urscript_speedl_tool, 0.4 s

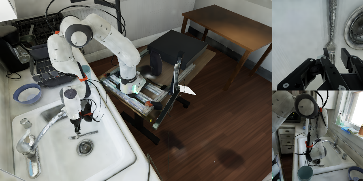R -395 991 522, -9 98 -15, 26 -12 -96, 29. Camera 864, 0 74 67, 100 0 0

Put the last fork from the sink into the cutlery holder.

speedl(in_tool([0.022, 0.004, 0.019, 0.01, 0.02, -0.04]), a=5)
rq_move(172)
